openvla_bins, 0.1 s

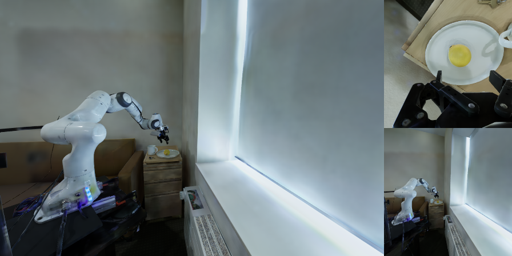R -302 171 1358, 18 90 39, -84 -7 54, 89. Camera 835, 0 -99 -13

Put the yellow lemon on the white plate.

128 128 128 128 128 128 254
